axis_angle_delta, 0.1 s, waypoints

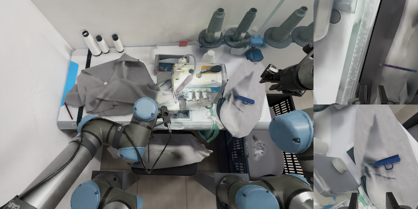R 408 -364 492, 32 0 -95, -58 -79 -19, 38. L 287 94 267, -2 6 -100, -97 -25 0, 17. Camera 146 7 1041, 32 6 -95, 1 -100 -6

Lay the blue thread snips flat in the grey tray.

right position: 1.4 -0.1 -5.2; rotation: 0.28 0.23 -0.93 19.4; gripper: 3.8
left position: -4.3 0.0 -3.0; rotation: 0.08 -0.08 0.99 19.6; gripper: 1.7
